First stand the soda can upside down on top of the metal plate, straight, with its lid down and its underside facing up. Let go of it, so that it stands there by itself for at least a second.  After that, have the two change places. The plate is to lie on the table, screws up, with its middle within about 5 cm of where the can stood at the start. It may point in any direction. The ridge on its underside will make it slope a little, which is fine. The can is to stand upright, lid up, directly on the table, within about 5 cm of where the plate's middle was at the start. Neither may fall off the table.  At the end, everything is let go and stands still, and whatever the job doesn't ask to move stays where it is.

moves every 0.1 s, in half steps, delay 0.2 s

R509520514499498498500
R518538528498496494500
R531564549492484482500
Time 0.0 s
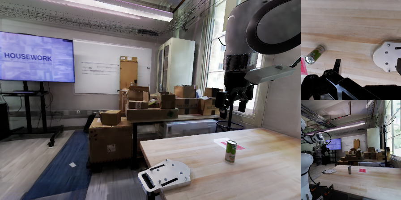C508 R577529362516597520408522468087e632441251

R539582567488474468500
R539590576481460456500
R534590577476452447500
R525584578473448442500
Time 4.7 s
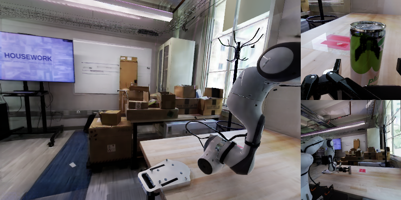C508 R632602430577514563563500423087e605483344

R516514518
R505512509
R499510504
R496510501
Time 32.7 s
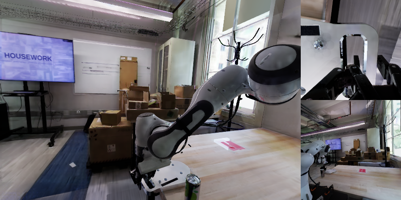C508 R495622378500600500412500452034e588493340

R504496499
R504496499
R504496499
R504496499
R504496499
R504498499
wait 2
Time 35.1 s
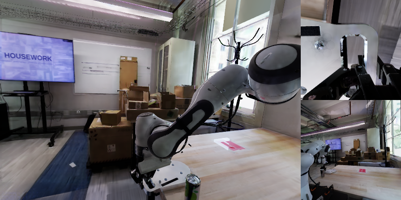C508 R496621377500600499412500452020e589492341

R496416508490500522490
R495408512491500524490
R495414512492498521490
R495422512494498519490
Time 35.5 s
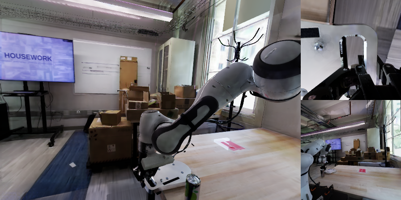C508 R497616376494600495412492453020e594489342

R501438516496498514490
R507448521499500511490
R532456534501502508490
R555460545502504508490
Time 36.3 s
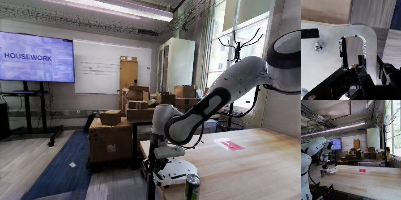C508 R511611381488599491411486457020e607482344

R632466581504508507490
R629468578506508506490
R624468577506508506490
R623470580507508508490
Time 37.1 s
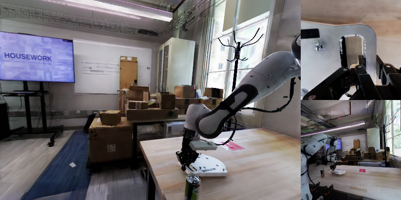C508 R554612399488599491407486467020e630474343

R627472580509502508490
R629474580509500508490
R630474582508498506490
R630474584508498506490
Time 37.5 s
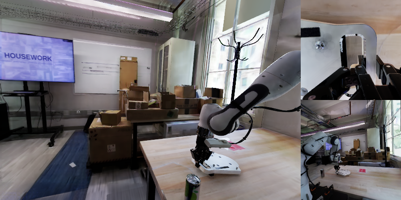C508 R573613405487599491406485469020e639473342

R618478579508496504490
R605482577508496504490
R575488568508496499490
R547492560508496498490
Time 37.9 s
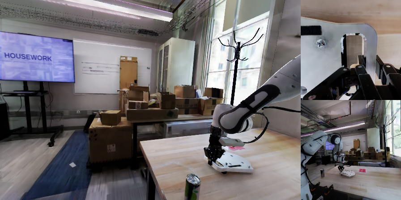C508 R596614412487599492406485470020e647473340

R517494551508496498490
R500498546509494495490
R498500545509494495490
R498504545509494495490
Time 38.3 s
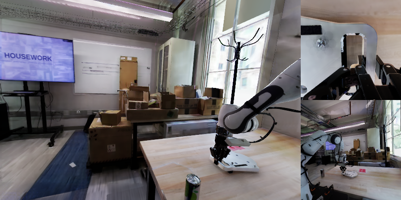C508 R602614414489599493405487470020e649473339

R498506545509496495490
R498508545510496497490
R498508545510498497490
R497508543508498499490
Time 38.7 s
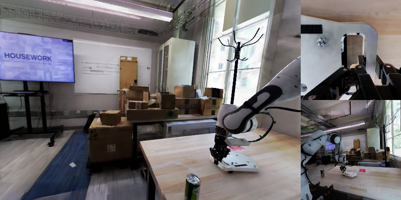C508 R602614414491599494406489469020e648472340

R497508543508498499490
R495508544508498499490
R495508544508498499490
R497508543508498499490
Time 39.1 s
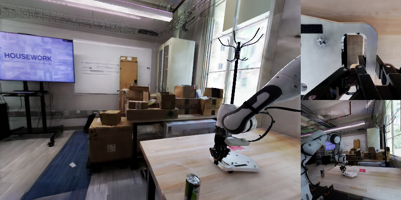C508 R602614414492599494405490469020e647472340

R500500500500500500490
hold
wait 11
R500500500500500500514
R500500500500500500514
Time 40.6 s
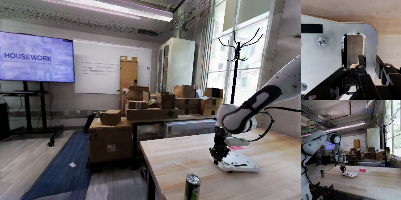C508 R602614415492600494405491469020e647472340

R500500500500500500514
R500500500500500500514
R494496502501500502505
R489494506
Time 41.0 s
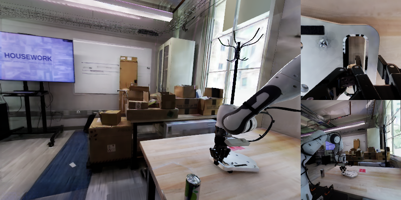C508 R603615414493600493405491469034e646472340

R489494506
R489494506
R491496505
R495498504
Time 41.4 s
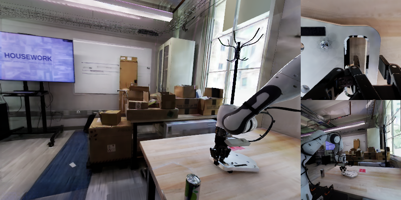C508 R603615414493600494405491469034e646472340

hold
hold
R501482504
R504462505
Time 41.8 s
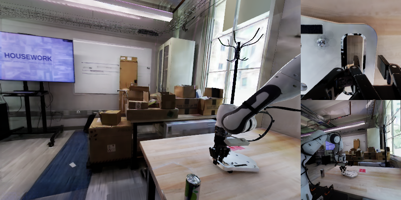C508 R602614414492600494405491469034e646471339

R506430504
R511404501
R495384472497498497540
R478374444496496495540
R443388403497496490540
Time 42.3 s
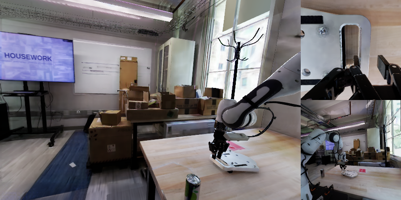C508 R600603418490599496405489470036e645466335

R418404371498496488540
R403422351499498485532
R401430345501500485523
R400440348505502484514
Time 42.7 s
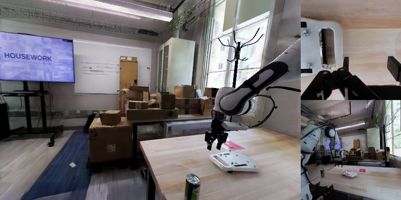C508 R587588405490599495406489468073e639455323

R400448354508504485505
R397460357510504484500
R396470361510504486500
R400482373511504488500
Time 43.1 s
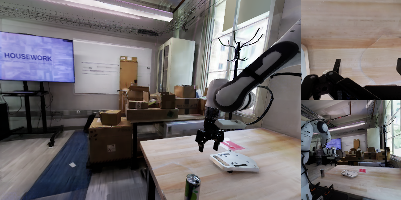C508 R567580382495600495406493467087e628445309

R403490382510504491500
R415498401508504493500
R424504415506504498500
R440506438
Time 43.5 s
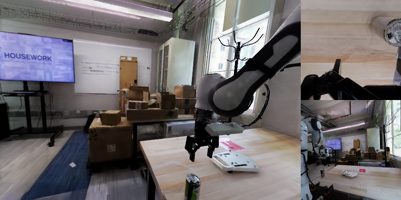C508 R551579363500600498406499467087e619442299

R451508453
R469504475
R482502489
R489502499
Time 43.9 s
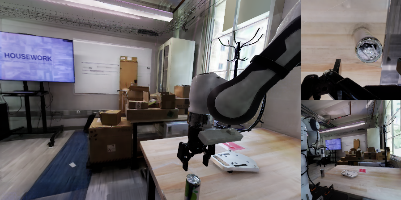C508 R543579353500600499405499468087e617441296

R493502504
R493502504
R493502504
R494502502
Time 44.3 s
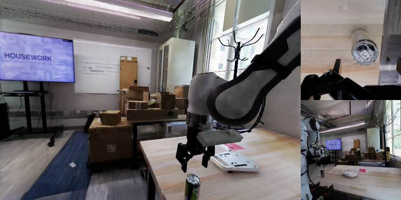C508 R543579353500600499405500468087e616441296

R494502500
R494502500
R496502499
R496500499
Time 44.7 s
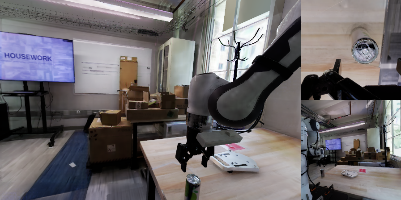C508 R543580353500600501405500468087e617442297

hold
R498498501
R499496503
hold
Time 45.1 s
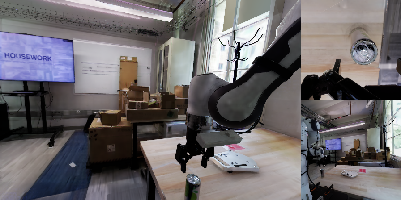C508 R542580353499600500405500468087e617442298

hold
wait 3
R503518497
R504534494
R506558494
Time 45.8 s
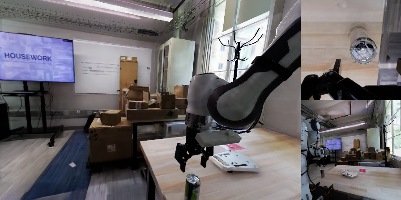C508 R542580353499600501405500468087e617442299

R504574492
R501582491496502501500
R498580492
R496568493
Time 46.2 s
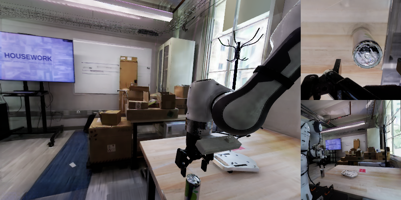C508 R543587353501600502405502468087e617445305

R493554498
R492534501
R492518502
R493508504
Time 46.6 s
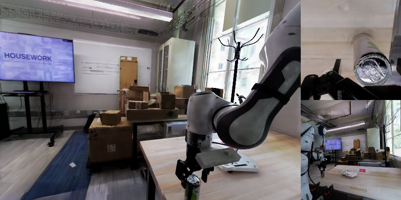C508 R544595352501600500405501468087e617448313

R495504504
R496502506
R497502503
R499502503
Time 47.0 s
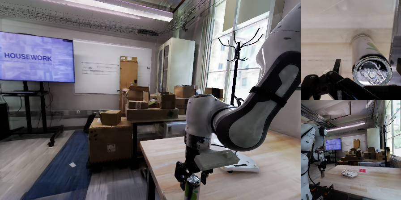C508 R543597352501600499405501469087e616449315

hold
hold
hold
hold
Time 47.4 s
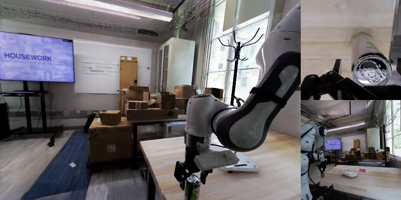C508 R543597353500600500405500469087e616450316

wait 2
R500500500500500500460
R500500500500500500460
R500500500500500500460
R500500500500500500460
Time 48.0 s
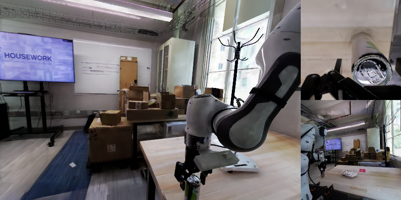C508 R543597353500600500405500469074e616450316

R500500500500500500460
R500500500500500500460
R500500500500500500460
R500500500500500500460
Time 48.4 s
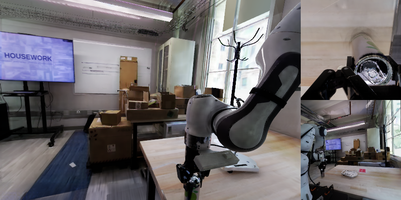C508 R543597353500600500405500469054e616450316

R500500500500500500460
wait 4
R499478503
R497456505
R488438529
R483424556
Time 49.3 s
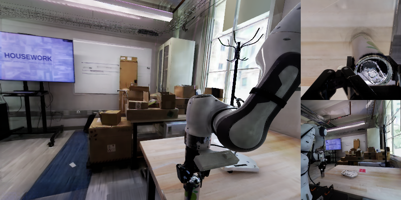C508 R542596352500600499405499469054e616449315

R474436595
R466454621501496496490
R456474634497496497490
R445492642494496496490
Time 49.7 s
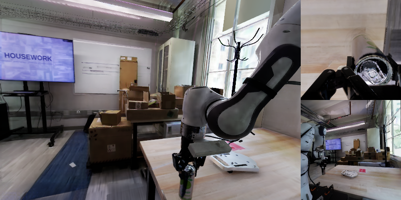C508 R538588363499600502404500471054e616450316

R443504636492494496490
R443510628492494496490
R452522604493494498490
R459532587495494497490
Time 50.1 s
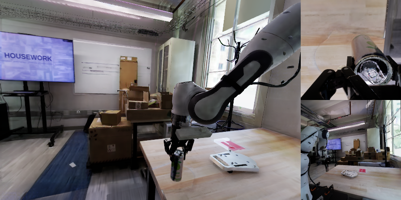C508 R531587383499600502404500471054e614457325

R472538557495494497490
R482538535496494495490
R492528520496494495490
R497518511497494497490
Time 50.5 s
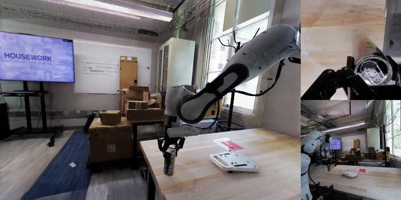C508 R526594392499600501404499471054e611465334

R501508510499496496490
R503504510
R504502507
R504502507
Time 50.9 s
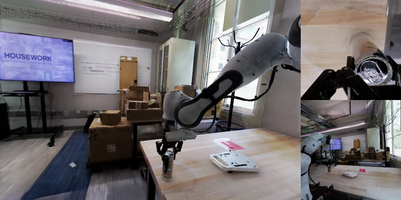C508 R526597393499600501405499470054e610469336

R506502506
R506502504
R506502504
R506502504
R506502504
R506502504
R506502504
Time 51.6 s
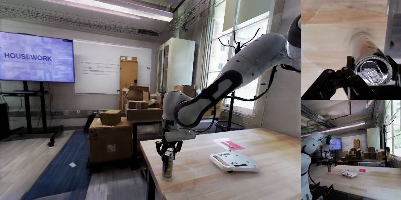C508 R525597394500600501405500470054e609469336

R507502502
R507502502
R506502500
R506502498
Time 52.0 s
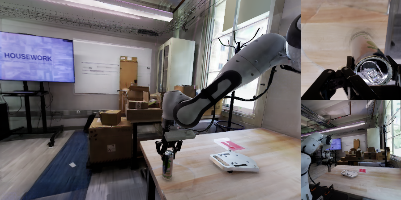C508 R525597394500600501405500469054e609469336

R506502498
R506502498497500499533
R506502498497500499533
R503502497498500501533
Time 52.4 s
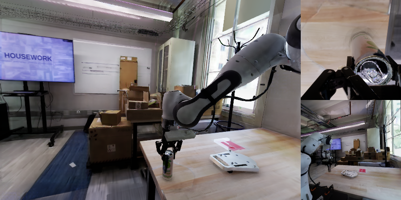C508 R526597394500600501405500469054e609469337

R497498497499500503526
R491492497501500502516
R489488497501500504508
R489490497
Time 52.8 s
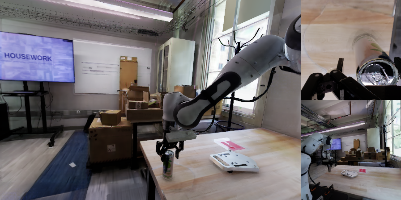C508 R528598394502600500405502469087e609470337

R492492496
R497494497
R499496498
R500496500
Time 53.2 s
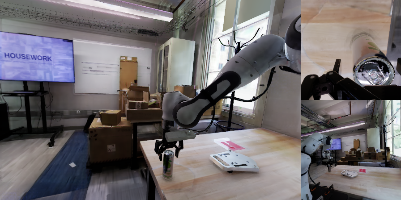C508 R526598394501600500405501468087e609470337

R502496499
R502496499
R503474497
R503450497
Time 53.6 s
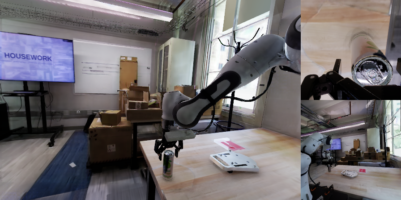C508 R526597394500600500405500468087e609469336

R505416496
R508390493
R514382491498498494500
R517384488498498492500
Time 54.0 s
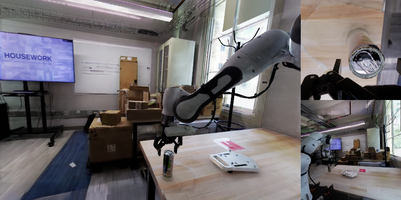C508 R524588395497600501405498470087e611466334

R519406487498498492500
R518424490498498492500
R516456491498498494500
R515480493496498495500
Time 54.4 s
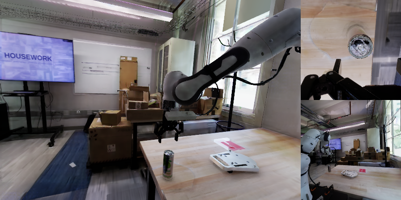C508 R524572395498600501405499470087e612459328

R513496494496498495500
R512502492494498496500
R510502492494498496500
R510502492496498495500
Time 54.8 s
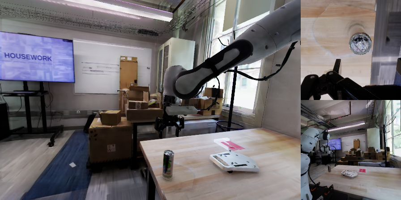C508 R525569395499600502405499470087e613457326

R507502496
hold
hold
hold
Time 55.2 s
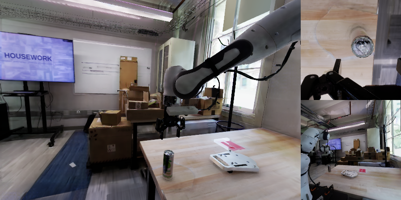C508 R526570394501600500405501469087e613457326

R499498504
R499498504
R497498505
R499500503
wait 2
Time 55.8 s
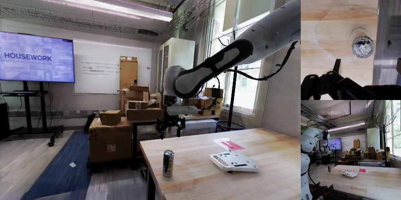C508 R526569394501600500405501469087e613457326

hold
hold
hold
hold
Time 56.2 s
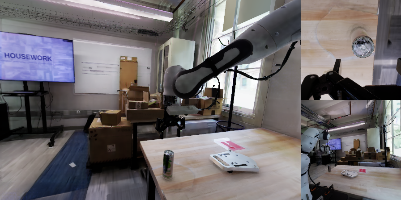C508 R526569394501600500405501469087e613457326

hold
hold
hold
hold
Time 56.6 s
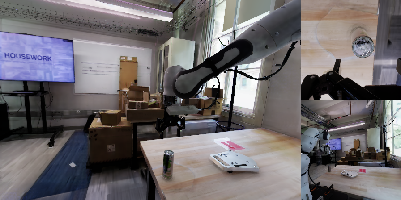C508 R526569394501600500405501469087e613457326

hold
hold
hold
hold
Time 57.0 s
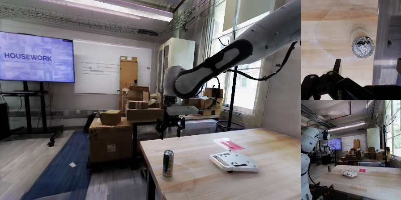C508 R526570394501600500405501469087e613457326

done
